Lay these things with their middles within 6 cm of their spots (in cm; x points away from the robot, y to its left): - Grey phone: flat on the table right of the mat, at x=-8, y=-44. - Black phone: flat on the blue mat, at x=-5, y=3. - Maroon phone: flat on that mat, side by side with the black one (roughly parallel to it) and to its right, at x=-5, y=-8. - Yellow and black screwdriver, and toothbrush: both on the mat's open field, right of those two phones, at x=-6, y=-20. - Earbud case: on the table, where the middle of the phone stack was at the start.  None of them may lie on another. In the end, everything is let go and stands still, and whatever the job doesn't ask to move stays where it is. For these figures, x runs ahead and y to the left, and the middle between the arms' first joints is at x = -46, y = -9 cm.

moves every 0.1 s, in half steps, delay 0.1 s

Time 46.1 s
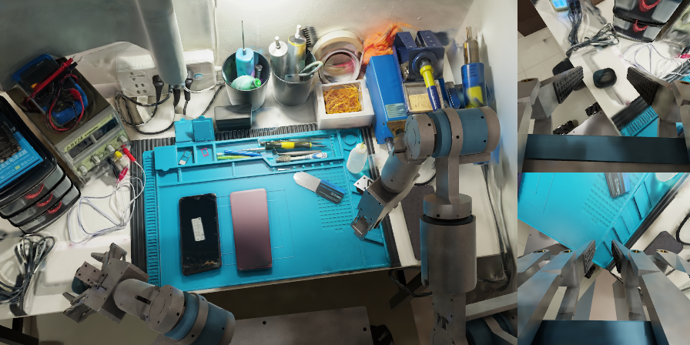C565 R552734333500600500575500566028e572689275 L419731309443577530548500588074e433700227

hold
hold
R498500504500496500500e500498504
R484500516500490500500e498494514
R468500533502482502500e497488526
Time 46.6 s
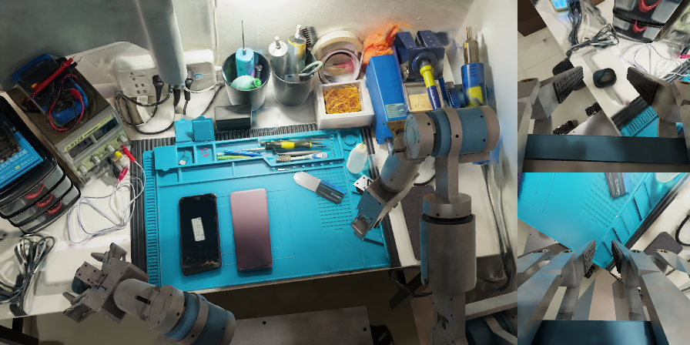C565 R550734335500600500572500570028e572687277 L419731310443577530548501588074e433700227

R457500547504472502500e494484534
R445500558506464503500e493478544
R436500565506460501500e492472551
R432500567504458500500e490464557
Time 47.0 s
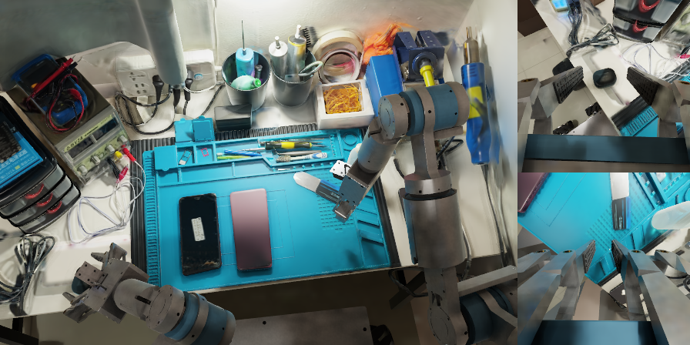C565 R539734346499600503553498585028e570683285 L419731309443577530548501588074e433700227

R430498567504456500500e489458559
R432498565504458500500e490456557
R437498563504458500500e490452555
R445498558504462498500e490450553
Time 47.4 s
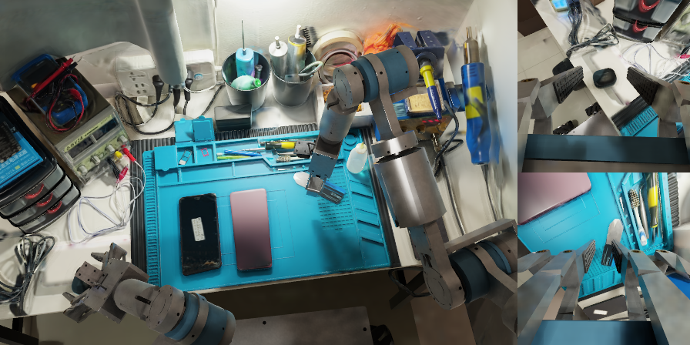C565 R525735360497600504521496598028e568674297 L419731309443577530548501588074e433700227

R454496555504466498500e493448549
R464496552502470498500e493448545
R475498546502476498500e494452540
R483496540502480500500e495460530
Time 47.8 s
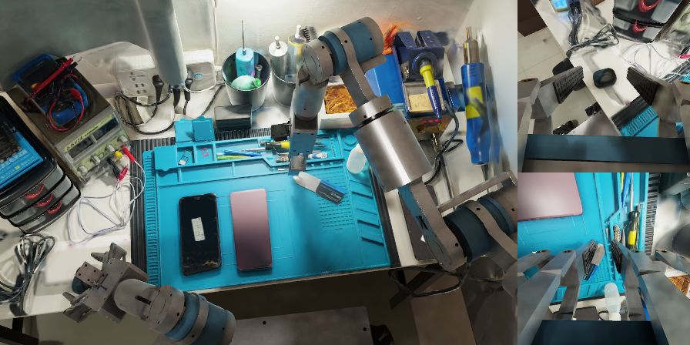C565 R517735370497600506498494600028e567663307 L419731309443577530548501588074e433700227

R488496533502484500500e495464524
R493498523502490498500e498474518
R496496514e497482512
R499496506e498492504
